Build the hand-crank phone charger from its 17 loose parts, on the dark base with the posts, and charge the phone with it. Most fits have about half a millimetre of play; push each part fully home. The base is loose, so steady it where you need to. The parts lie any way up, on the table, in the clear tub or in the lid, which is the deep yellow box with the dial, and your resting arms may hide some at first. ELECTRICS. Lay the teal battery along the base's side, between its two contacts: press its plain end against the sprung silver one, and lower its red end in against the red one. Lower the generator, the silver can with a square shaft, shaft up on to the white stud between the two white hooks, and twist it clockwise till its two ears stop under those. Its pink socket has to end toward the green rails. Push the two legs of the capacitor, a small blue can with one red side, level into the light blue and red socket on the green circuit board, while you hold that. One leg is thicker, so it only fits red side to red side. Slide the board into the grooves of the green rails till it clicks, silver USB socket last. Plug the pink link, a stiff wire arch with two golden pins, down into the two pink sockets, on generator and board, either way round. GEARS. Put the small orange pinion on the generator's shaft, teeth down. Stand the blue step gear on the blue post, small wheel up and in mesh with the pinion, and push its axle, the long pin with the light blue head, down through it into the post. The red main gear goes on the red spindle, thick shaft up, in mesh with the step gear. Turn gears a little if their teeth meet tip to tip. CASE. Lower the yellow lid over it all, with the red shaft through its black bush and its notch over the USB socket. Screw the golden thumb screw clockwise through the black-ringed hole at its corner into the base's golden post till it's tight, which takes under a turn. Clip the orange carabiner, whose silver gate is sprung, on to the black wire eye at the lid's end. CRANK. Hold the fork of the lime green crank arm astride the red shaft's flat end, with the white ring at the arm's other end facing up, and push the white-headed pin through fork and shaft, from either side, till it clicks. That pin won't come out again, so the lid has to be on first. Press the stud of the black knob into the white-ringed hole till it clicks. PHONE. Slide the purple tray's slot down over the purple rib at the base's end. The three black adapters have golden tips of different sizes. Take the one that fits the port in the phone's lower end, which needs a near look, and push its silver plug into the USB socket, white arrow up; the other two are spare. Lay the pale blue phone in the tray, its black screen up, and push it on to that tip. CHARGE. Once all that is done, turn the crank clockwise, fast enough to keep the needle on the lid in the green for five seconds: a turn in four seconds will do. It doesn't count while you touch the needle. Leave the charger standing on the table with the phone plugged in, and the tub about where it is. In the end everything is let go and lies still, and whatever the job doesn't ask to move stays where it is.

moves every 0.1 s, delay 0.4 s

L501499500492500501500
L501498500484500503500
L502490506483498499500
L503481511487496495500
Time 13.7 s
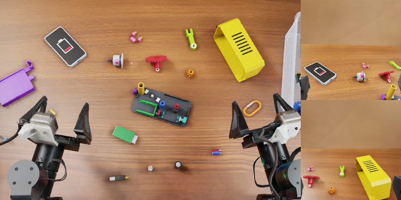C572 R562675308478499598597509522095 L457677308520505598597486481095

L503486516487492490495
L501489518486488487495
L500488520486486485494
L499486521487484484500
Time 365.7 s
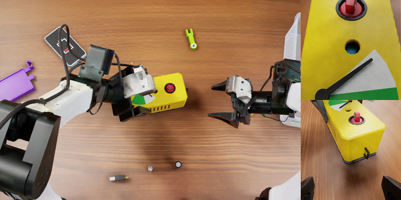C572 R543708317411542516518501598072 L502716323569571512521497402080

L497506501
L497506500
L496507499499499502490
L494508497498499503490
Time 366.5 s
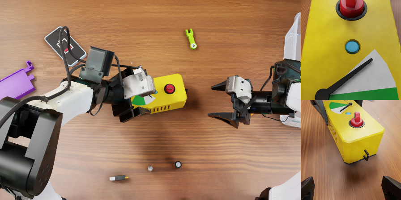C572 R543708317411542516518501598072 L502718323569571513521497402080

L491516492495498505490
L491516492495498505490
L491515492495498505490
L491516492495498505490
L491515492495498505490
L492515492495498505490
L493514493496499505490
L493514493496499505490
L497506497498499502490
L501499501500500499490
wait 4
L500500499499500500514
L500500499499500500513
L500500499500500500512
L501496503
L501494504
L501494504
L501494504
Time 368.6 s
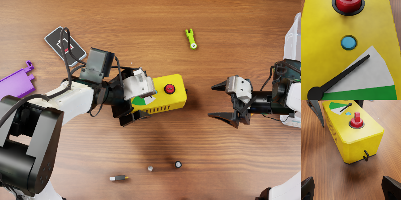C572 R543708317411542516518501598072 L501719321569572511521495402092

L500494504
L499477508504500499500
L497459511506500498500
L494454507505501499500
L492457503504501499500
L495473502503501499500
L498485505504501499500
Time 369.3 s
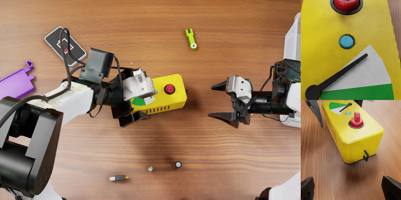C572 R543708317411542516518501598072 L501717321569572510521494402093

L501491505503502499500
L500492505503502500500
L500492505503501500500
L501492506503501500500
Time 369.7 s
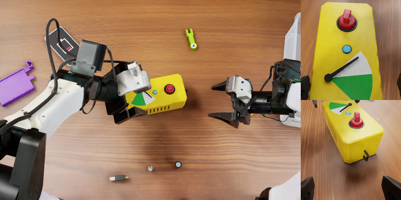C572 R543708317411542516518501598072 L499707320569572511522494403093

L500493505
L500495504
L500497502
hold
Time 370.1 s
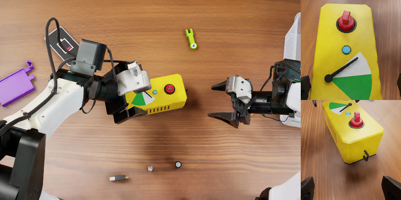C572 R543708317411542516518501598072 L499707321569571511521495402093

hold
hold
hold
hold
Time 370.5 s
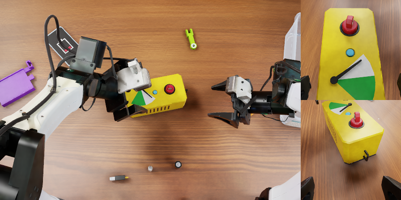C572 R543708317411542516518501598072 L499705322569571512521497402093

R504494504496503498500 L487500492499494501500
R507488509492507496500 L474499484498488502500
R509485512491508495500 L469502480496485503500
R511483514488510494500 L465504479494482503500
R513483513485512494500 L462506478493480504500
R512486512487511494500 L468506480493482504500
R513486512487512494495 L468505482494482504500
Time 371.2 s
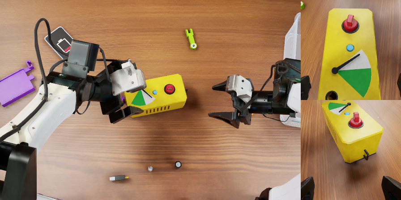C572 R544706318412544517521504598072 L495702320569570518526499403093

R513485512485513493495 L464506480493480503500
R512487511487511494500 L468508482493482503500
R513485512487512494500 L468505482494482503500
R514485511485512493500 L465506480493481503500
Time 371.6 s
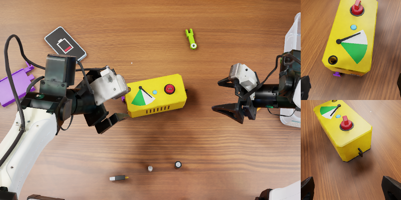C572 R546702319416551518530516594071 L484698315563572529542499409093

R513486511488511494500 L469507482494483503500
R514488512488511493500 L468506484495482502500
R515489510486512493500 L465506481493481502500
R514491511488511494500 L470507483493483502500
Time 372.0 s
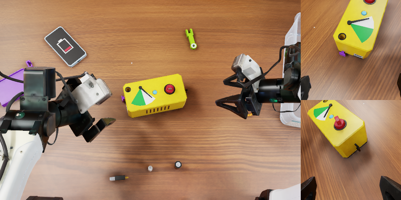C572 R549698320421559517541529586067 L474695310556573539558499419093

R515492511488512494494 L470502486496484502500
R516492510485512493494 L467498487497483502500
R515493510486511493500 L469496489498484502500
R517494512488514493500 L481498495499491502500
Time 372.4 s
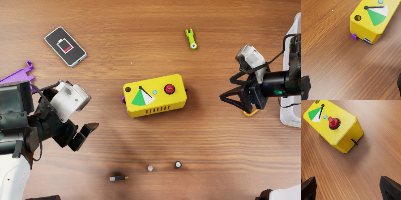C572 R552695321426565516551539577067 L463692305546575548572499431093

R518495510487517492500 L491501500499496502500
R520495510487521492495 L496503501
R521494512489524491495 L496504501
R522493511490526491495 L497504501
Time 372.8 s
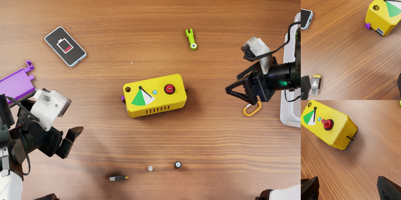C572 R555691323431571515560545566062 L453690301537576554584499445093

R522491511491527491500 L497504501
R522491511492527491495 L497503500
R522492511492526490500 L498502500
R522492511492526490500
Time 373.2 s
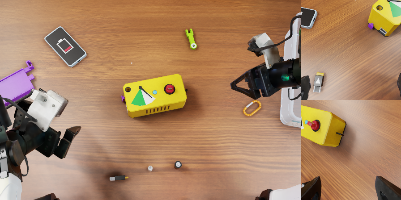C572 R559691323440578516574548547057 L452690301536576555584499446093

R522493511492526490500
R523495510491526490495
R524497510491526490495
R518496508494519492500
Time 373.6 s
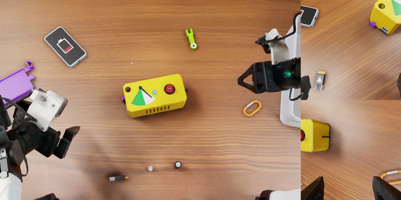C572 R564690324451585521587545522051 L452690301534576555585500447093

R516497507493518492500
R515497507494516493500
R515497508494516493500
R512499507496512494500
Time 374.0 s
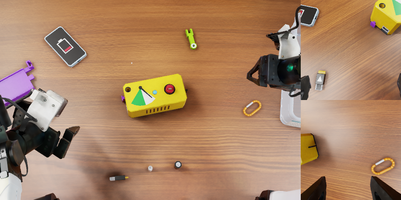C572 R569690326464590523592538496047 L451690301534577555585500447093

R511501507495511494494
R512501507495511494494
R513501508494513494500
R513501507494512494500
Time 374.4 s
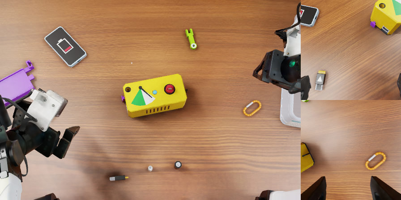C572 R573689326472593523592533480047 L451690301534577555585500447093

R509501507496509495500
R507501506497505496500
R504501506498503497500
R504501506499501497500
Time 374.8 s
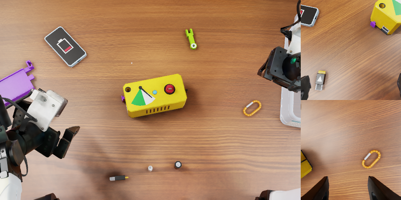C572 R575688327477595522591529469041 L451690301534577555585500447093

R503501506499501497500
R503501506
R503501505
R502501502
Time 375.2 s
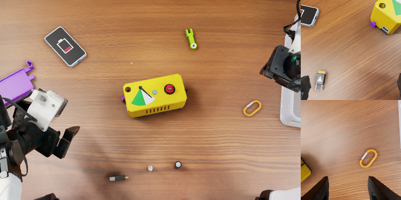C572 R576688327480596521589526463041 L451690301534577555585500447093

hold
hold
hold
hold
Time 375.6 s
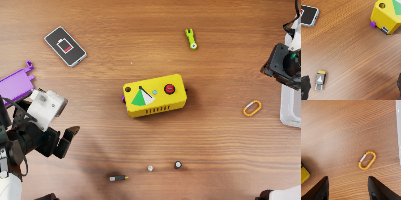C572 R577689328482596520589524462041 L451690301534577555585500447093

R506500501497507498500
R511500502494514496500
R516500503493520494494
R518501503492523492494
R520501503492524491495
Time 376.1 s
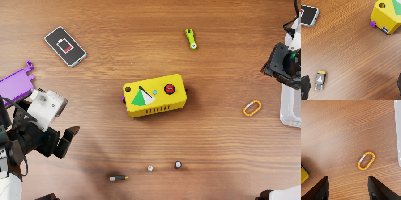C572 R577689328483597520589523462041 L451690301534577555585500447093

R521502503492525491500
R521503502492526491500
R521503501492526491500
R522503501492526490494
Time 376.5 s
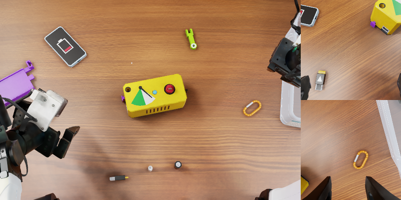C572 R581689329492599514582514445035 L451690301534577555585500447093

R523503501493526490494
R524504500497526488500
R524505498501526487500
R525505497503526486500
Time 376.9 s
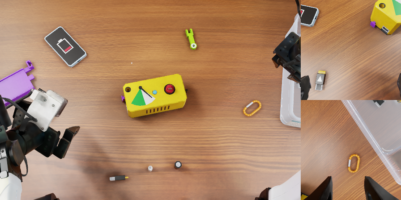C572 R586689330502600505567502426032 L451690301534577555585500447093

R525507497504526485500
R525511494502526485500
R524513492501526485500
R525514492502526485500
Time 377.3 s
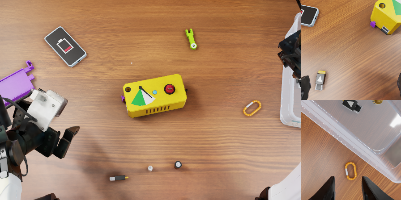C572 R592690331513599500547493412028 L451690301534577555585500447093

R525515492501526485500
R525514491501525486500
R525513492502525485500
R524510495504525485500
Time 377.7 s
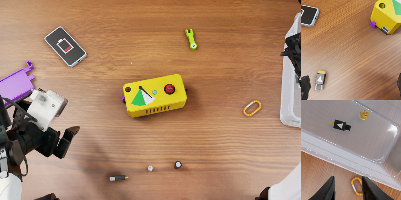C572 R598691332527596500523494403028 L451690301534577555585500447093

R524509497505526484500
R526517493503520487500
R526522491501515491500
R520520487498509494500
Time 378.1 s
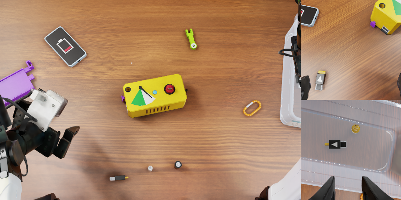C572 R603693332539592496500496400028 L451690301534577555585500447093

R519523484496506496500
R516523486496503497500
R516523486496502498500
R513520486495501498500
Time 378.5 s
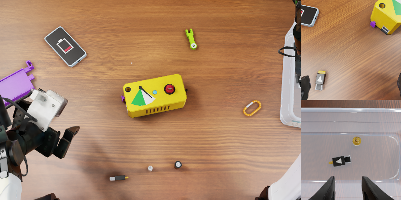C572 R608697333547588493482502402028 L451690301534577555585500447093

R512518486495500499500
R510516487495500499500
R511516487495500499500
R510516487495500499500
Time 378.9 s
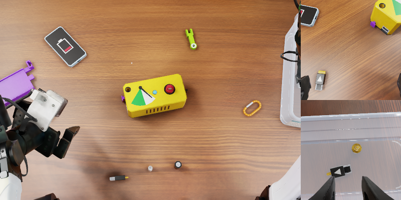C572 R612702333548587492478504403028 L451690301534577555585500447093

R510517486495500499500
R510516486495500499500
R508514487495500499500
R507511487495500499500
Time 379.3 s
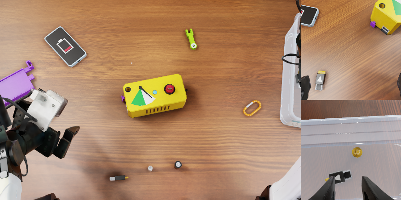C572 R614705332548587493478504403028 L451690301534577555585500447093

R506510488495500499500
R505509488495500499500
R505509488495500499500
R506509488496500499500
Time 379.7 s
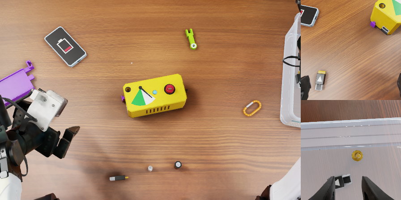C572 R615707332548587492478504403028 L451690301534577555585500447093

R505507490496500499500
R503503494
R501501498
hold
hold
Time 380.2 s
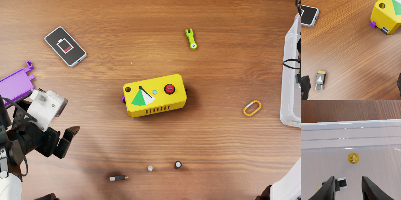C572 R616708330549587490477502403028 L451690301534577555585500447093

hold
R502506497501495500500
R505512495502490500500
R506512494500491501500
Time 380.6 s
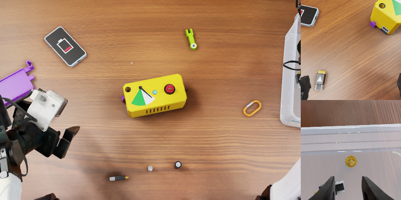C572 R617709329549586489478501403028 L451690301534577555585500447093

R506503497500494501500
R504495505503496500500
R503496505504498500500
R503498504504499501500
R503498503503499501500
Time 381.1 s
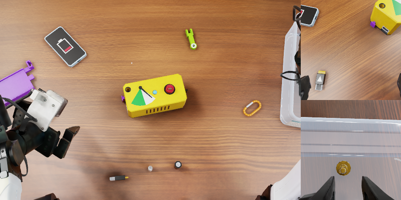C572 R618716326550586490484497401028 L451690301534577555585500447093

R503499503503500501500
R503501504503500501500
R503503504503500501500
R503504503
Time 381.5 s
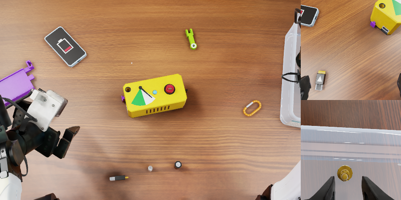C572 R620717326550586491486498401028 L451690301534577555585500447093

R501503502
R499502502
R498501503
R498501503
